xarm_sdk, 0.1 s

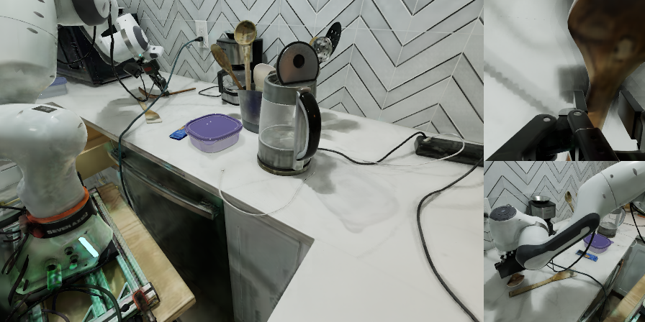R 529 -531 15, -1 -31 -95, 100 -3 0, 32. Camera -599 -59 403, 63 -53 -57, -66 -75 -2
arm.set_servo_cartesian([528.9, -530.9, 15.3, 179.8, 18.3, 88.0])
arm.set_gripper_position(311)

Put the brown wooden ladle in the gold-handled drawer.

arm.set_servo_cartesian([530.3, -531.1, 36.6, 179.8, 18.3, 88.0])
arm.set_gripper_position(3)
